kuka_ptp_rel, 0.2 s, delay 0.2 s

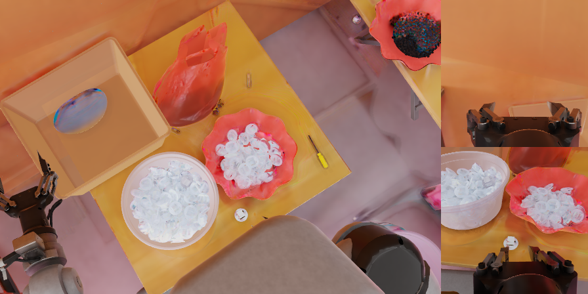R joints -128 80 22 119 2 -6 8, 161 -175 66, 71 6 -71, 9 -100 0, 32. L joints 75 -73 -26 -117 -17 24 -1, 539 187 287, 95 -19 -25, -19 -98 1, 88. Camera 96 -15 1394, 20 -14 -97, -57 -82 0

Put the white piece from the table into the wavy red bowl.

R: PTP_REL {A1 0.82, A2 -0.13, A3 -0.89, A4 -0.74, A5 0.01, A6 0.03, A7 0.65}
R: GRIP(32.1)
